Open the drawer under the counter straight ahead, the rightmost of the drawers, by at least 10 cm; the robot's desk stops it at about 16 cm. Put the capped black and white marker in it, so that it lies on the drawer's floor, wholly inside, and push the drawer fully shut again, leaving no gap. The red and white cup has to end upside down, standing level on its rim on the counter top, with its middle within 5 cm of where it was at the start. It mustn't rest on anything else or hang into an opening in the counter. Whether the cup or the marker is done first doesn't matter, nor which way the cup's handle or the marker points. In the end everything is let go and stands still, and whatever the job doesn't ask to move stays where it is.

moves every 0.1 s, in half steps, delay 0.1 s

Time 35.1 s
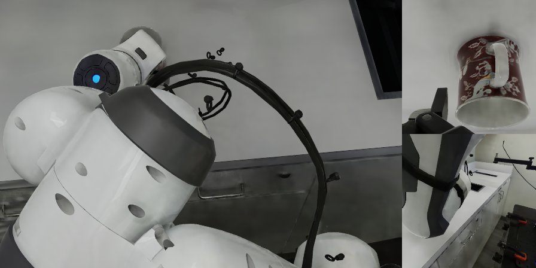C562 R467736411504582557400501506086e480614295

R490558534500504500469
R491576552500502500478
R495576559502500501475
R496568561502500501484
R495550551504500501481
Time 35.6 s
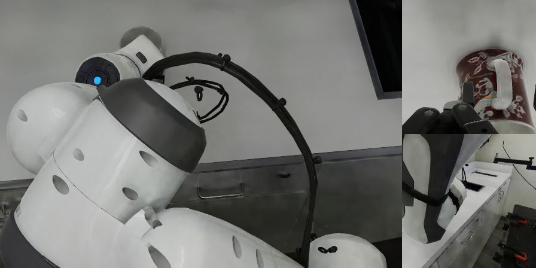C562 R467745414505583556400500508047e479618300

R489534538504498501490
R484520525502496501481
R483514516502496501489
R485510514502498501491
R488510513
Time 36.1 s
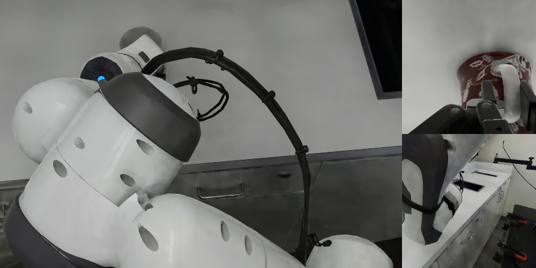C562 R467749418505582557400501509023e477623304

R490510512
R493510510
R496510507
R498506506
R501502504
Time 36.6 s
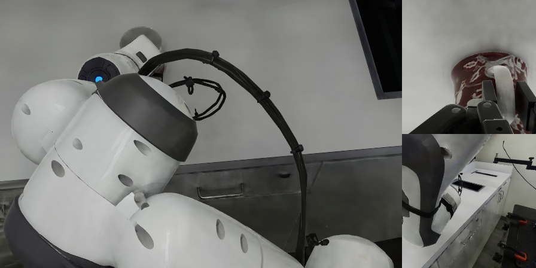C562 R466750419505582557400501508022e477624305

hold
R500496500500498500478
R499496498499498502478
R499498496499500502481
R499498496499500502487
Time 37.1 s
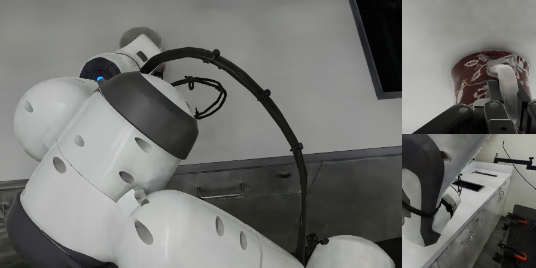C562 R466750420505582558400500508014e477625306

R499498496498500501487
R500498494498500499487
R500498494
R500498494
R500498494
R500498494
R498476491492506506490
R499454489483512514490
R498436485472522525490
R502424486462530535490
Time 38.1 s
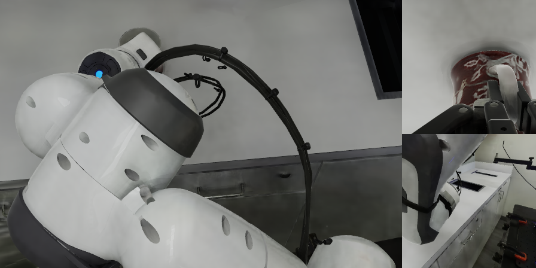C562 R465748419504585552401497512014e481620307

R507420490456536541490
R507422492455540547490
R503430497454542549490
R499438498455542547490
R498450499455542547490
